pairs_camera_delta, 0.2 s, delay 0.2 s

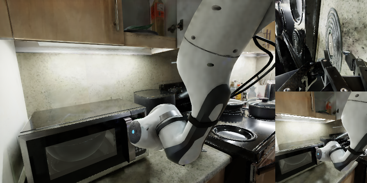R 209 252 640, 64 37 67, -31 93 -21, 36. Camera 455, -5 -99 -15

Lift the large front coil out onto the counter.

position x=-2 y=+0 z=-1 rotation rx=+0.0 ry=-0.1 rz=+0.3 grip=-1
